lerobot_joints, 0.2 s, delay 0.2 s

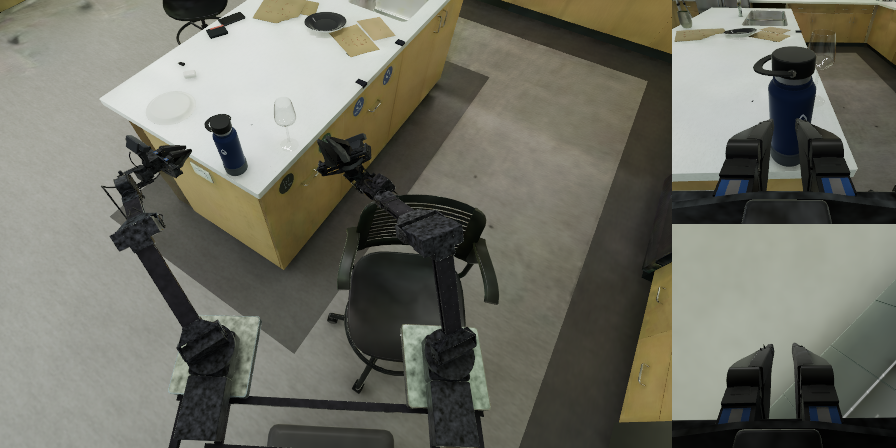R joints 26 35 -6 149 105 -37, 426 19 483, -3 52 85, 1 85 -52, 18. L joints 36 53 -33 91 -69 -72, 624 494 228, 81 -57 -15, -58 -82 2, 22. Camera -177 -20 1112, 51 1 -86, 2 -100 0
{"right_j1.pos": 25.7, "right_j2.pos": 34.9, "right_j3.pos": -5.8, "right_j4.pos": 149.5, "right_j5.pos": 105.3, "right_j6.pos": -37.2, "right_grip.pos": 26, "left_j1.pos": 36.2, "left_j2.pos": 52.9, "left_j3.pos": -33.1, "left_j4.pos": 90.9, "left_j5.pos": -68.9, "left_j6.pos": -71.8, "left_grip.pos": 31}

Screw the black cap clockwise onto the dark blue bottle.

{"right_j1.pos": 25.7, "right_j2.pos": 34.9, "right_j3.pos": -5.8, "right_j4.pos": 149.5, "right_j5.pos": 105.3, "right_j6.pos": -37.2, "right_grip.pos": 26, "left_j1.pos": 36.2, "left_j2.pos": 51.4, "left_j3.pos": -32.1, "left_j4.pos": 91.1, "left_j5.pos": -69.2, "left_j6.pos": -71.2, "left_grip.pos": 30}
